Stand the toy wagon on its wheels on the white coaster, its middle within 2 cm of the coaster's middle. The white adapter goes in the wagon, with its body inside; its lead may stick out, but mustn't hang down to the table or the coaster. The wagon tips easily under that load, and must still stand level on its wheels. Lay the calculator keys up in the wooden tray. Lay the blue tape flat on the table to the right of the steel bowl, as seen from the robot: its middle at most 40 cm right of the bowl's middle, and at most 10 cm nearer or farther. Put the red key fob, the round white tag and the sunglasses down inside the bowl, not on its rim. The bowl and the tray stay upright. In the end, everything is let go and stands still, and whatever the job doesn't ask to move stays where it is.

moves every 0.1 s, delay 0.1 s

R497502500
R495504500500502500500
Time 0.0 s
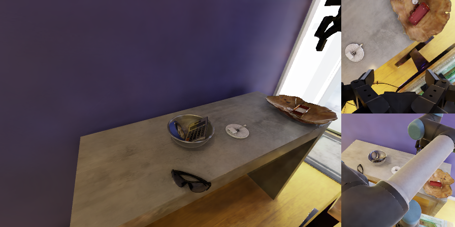C532 R642525385500600496598499479085

R484513500500506500500
R475522499500510500500
R459534498500515500500
R452540497500518500500
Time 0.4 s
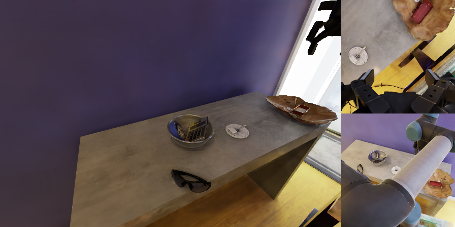C532 R635530385500600497596499470085

R445546497500520499500
R445547497500521499500
R444548497500521499500
R445548496500521500500
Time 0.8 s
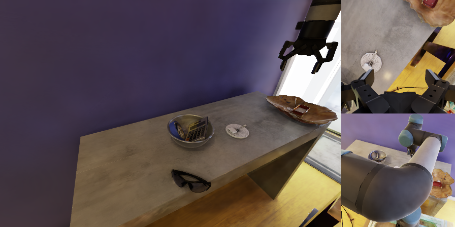C532 R615545385500600498585499447085

R445548496500521500500
R445548496500521500500
R445548496499521499500
R444547497500521499500
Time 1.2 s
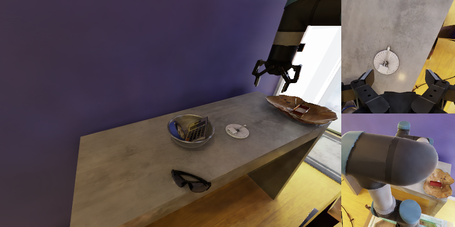C532 R595562385499600499568500426085

R449547498500521499500
R452548498501521499500
R469550499500514499500
R483551500500507499500
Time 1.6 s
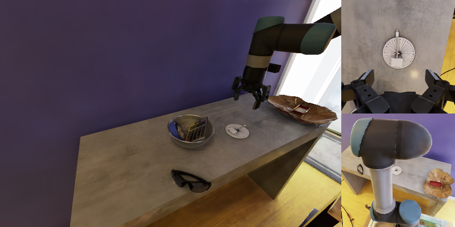C532 R576579385500600500546500411085

R499547502
R504543501
R506529500
R505519499
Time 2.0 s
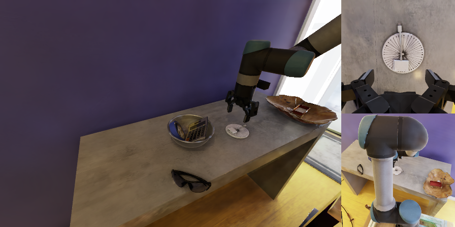C532 R574594386500600501543501410085

R504508498
R504506498
R503503498
R503503498
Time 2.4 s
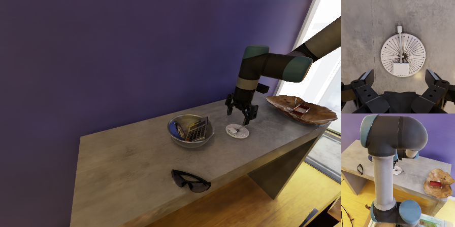C532 R574597386500600501543501410085

R503503498
R502502499
hold
hold
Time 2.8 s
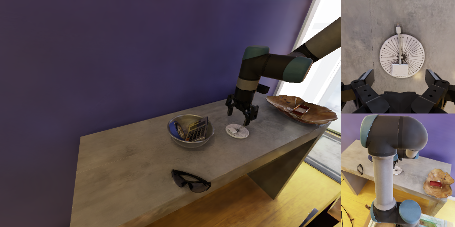C532 R575598385500600500543500410085

hold
R501503500500500500492
R502505500500500500492
R505509502500500500473
R507512503500499500480
R507515503500499500461
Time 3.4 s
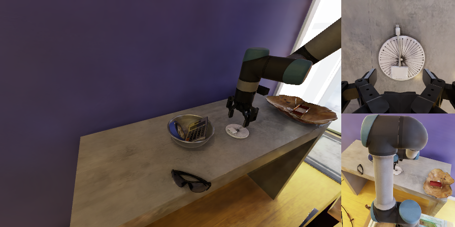C532 R576600386500600500543500410070

R507515503500499500474
R505515502500500500470
R504515502500500500483
R501513500500500500487
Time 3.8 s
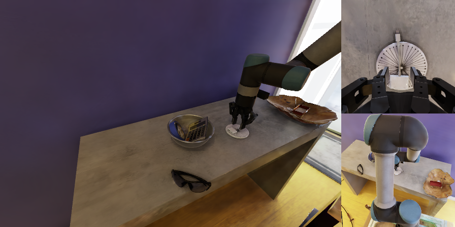C532 R578605387500600500544500410033

R500510500
R500505500
R500503500
hold
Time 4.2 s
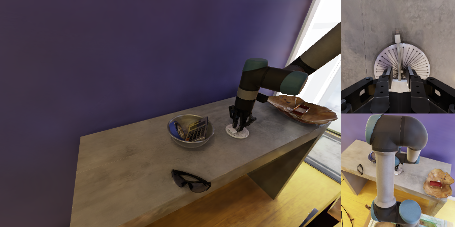C532 R578609387500600500544500410024

hold
R499500500500500501476
R499500500500500501476
R500500500500500500476
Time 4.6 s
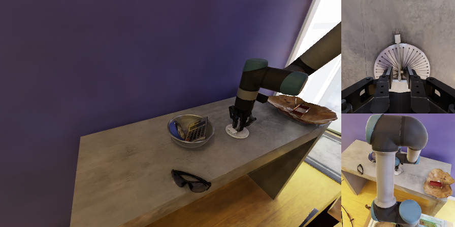C532 R578609387500600500544500410017

R500500500500500500490
hold
hold
hold
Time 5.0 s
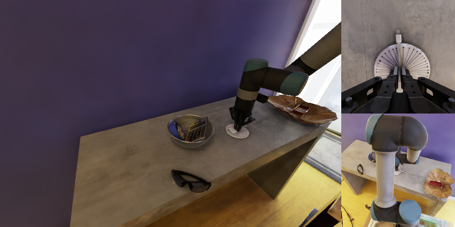C532 R578609387500600500544500410004

hold
R500496500
R500492500
R500476500
R499463501
R502446502
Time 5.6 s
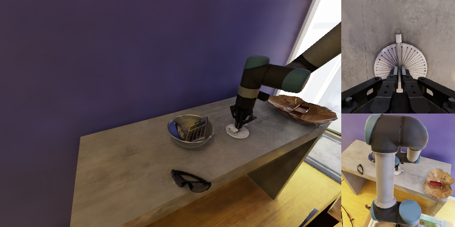C532 R579604386500600499544499410004

R505439503
R525444508501498499496
R542457513502497497496
R558477517503495496496
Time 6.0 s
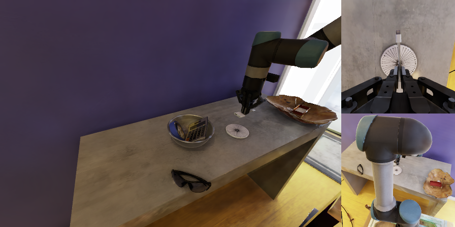C532 R584585388501600500545499411004

R562489517503495496496
R565498516503495496496
R566498516503496496496
R566498516503495495496
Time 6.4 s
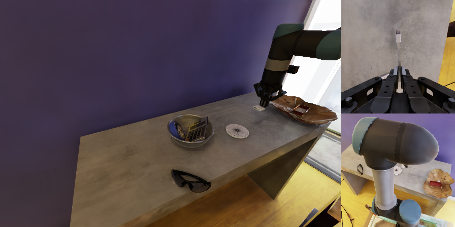C532 R607581393507600503550499414004

R566498517503495495496
R565499517503495495496
R566499516503495496496
R565499516503495496496
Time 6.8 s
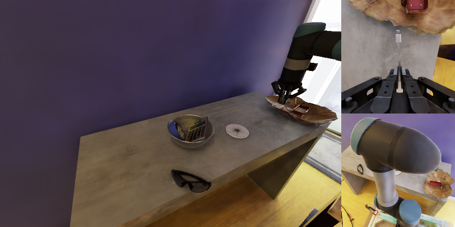C532 R631581399512599507556499417004

R565498516503495496496
R557499514503496496496
R550499512503497496496
R532499507502498498496
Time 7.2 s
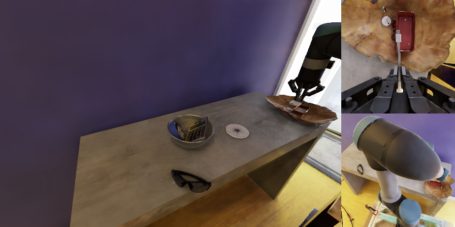C532 R654581405517598511561499420004

R520499504
R506499501
R503499501
hold
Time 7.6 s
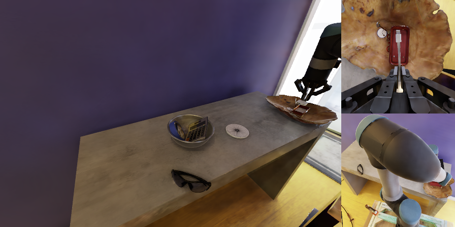C532 R660581406518598512562499421004

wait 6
R502501502
R504503504
R513509510
R521514516
R528520521
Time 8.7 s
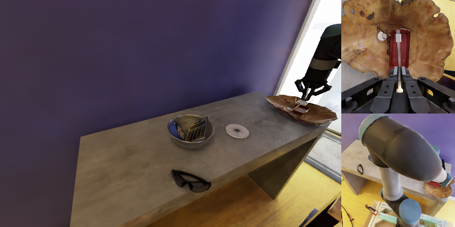C532 R663582408518598513562499421004

R530522523
R522526517
R513528511
R504525504
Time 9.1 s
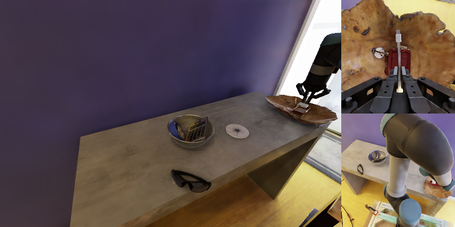C532 R673591415518598513562499421004

R501520501
R500512499
R499509499
R500504499
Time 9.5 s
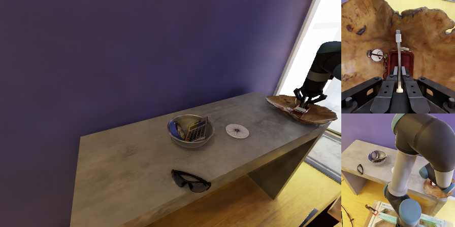C532 R673597416518598513562499421004

R499503499
hold
R499502499
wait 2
R500500499500499500514
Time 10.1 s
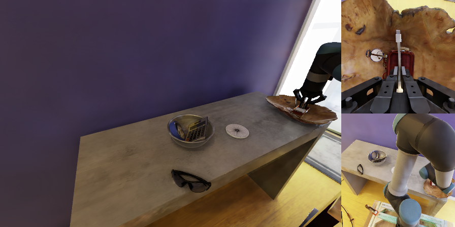C532 R673598416518598513562499421004

R500500499500499500512
R500500500500500499512
hold
hold
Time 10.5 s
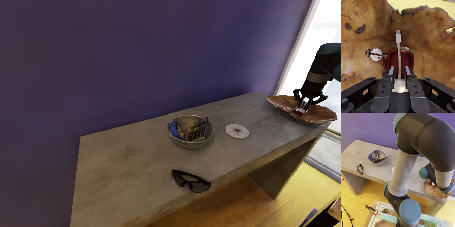C532 R673598416518597513562499421017

hold
R500497500
R500494500
R499488499498501503512
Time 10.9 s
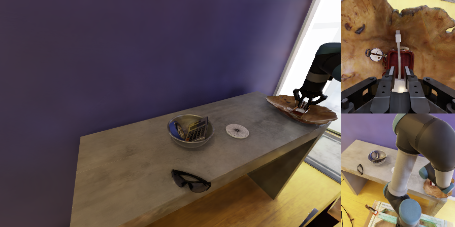C532 R673598416518597513562499421016

R498483499497501505512
R497485499493503511540
R496490498491505514534
R497495499492505513540
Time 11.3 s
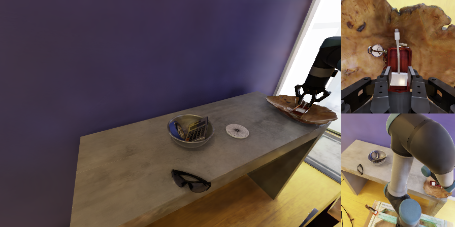C532 R672593415510599506560499420034

R498495500495503508530
R500497501498501503519
R500498501500500501508
R501499502
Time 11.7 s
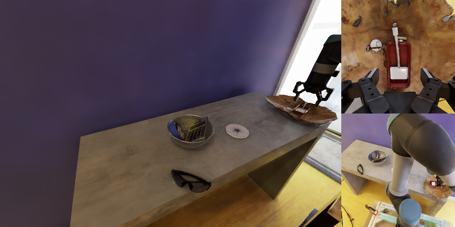C532 R671592414500600499557500418070

hold
hold
hold
hold
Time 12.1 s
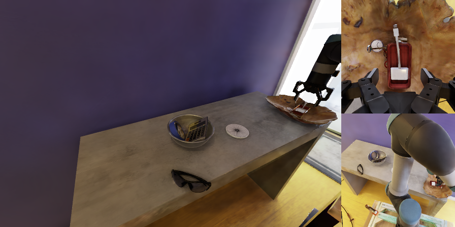C532 R672592414500600500557500418070

R500503500
R500507500
R500517500
R500524500
R500523499
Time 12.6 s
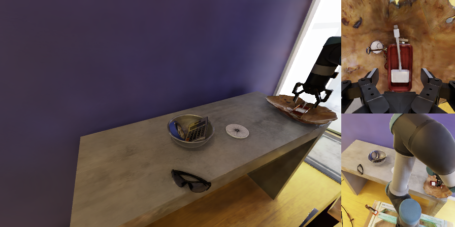C532 R672595415500600501557501418070

R499517498
R499509498
R499505498
R499502498
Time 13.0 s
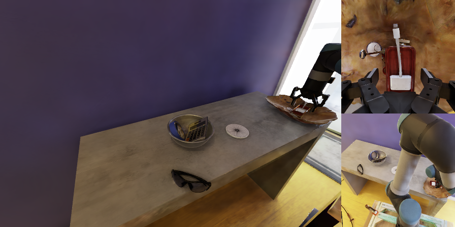C532 R672600415500600501557501418070

R499502498
R499502498
R500502499
R500500499500500500460
R500499499500500500460
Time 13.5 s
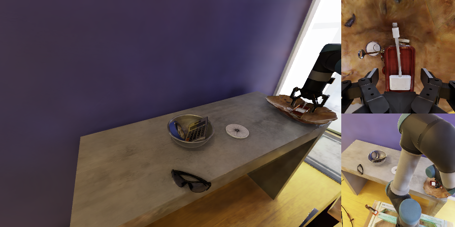C532 R672601415500600500557500418070

R500498500500500500460
R500499500500500500460
R500499500500500500460
R500499501500500500460
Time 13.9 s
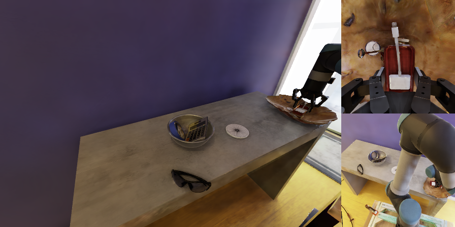C532 R672601414500600500557500418047

R500499501500500500460
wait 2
R500497501
R500495500
R500486500
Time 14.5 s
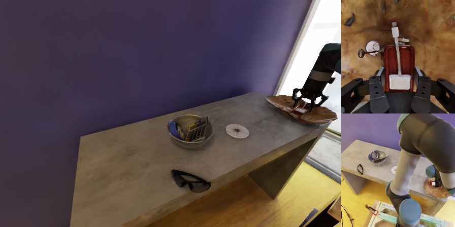C532 R672600414500600500557500418047

R500478501
R499468501
R497464500
R486466497
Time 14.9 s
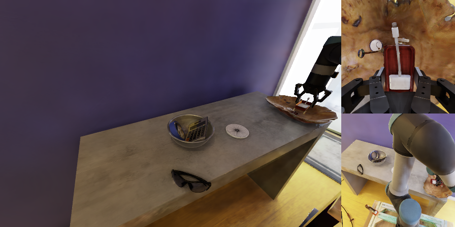C532 R671592414500600500557500418047

R476471494
R462481489
R455488486
R448496484
